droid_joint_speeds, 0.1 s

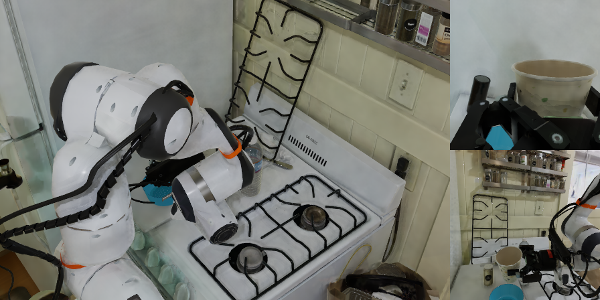R joints -5 2 18 -159 122 103 -4, 408 306 208, 36 93 -3, 89 -33 32, 81. Camera -265 -505 1084, 57 51 -65, 67 -75 0

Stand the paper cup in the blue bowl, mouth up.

[0.08, 0.30, 0.07, 0.10, 0.20, 0.07, 0.38, 0.08]
